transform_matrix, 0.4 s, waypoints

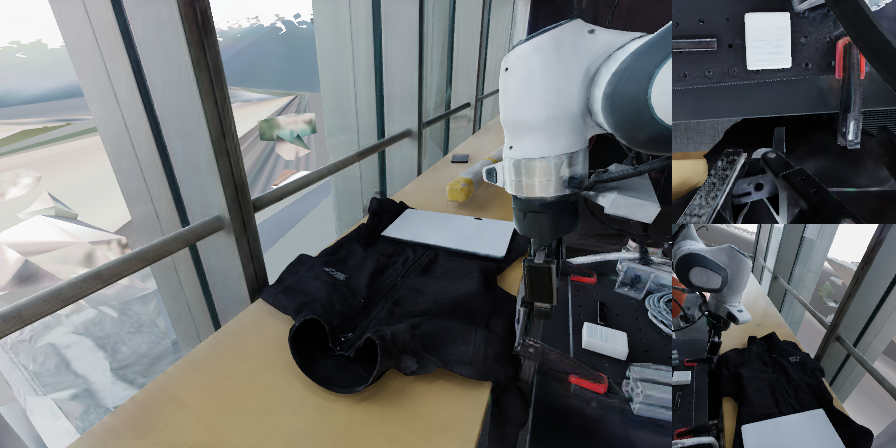R 333 110 99, -18 1 -98, 1 100 1, 67. Camera 338 575 418, 55 -72 -41, -81 -57 -9
matrix: -0.984 0.013 -0.177 0.333 0.011 1.000 0.011 0.110 0.177 0.008 -0.984 0.099; gripper: 0.067

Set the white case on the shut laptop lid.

matrix: -0.991 -0.001 -0.135 0.258 -0.002 1.000 0.010 0.064 0.135 0.010 -0.991 0.078; gripper: 0.068
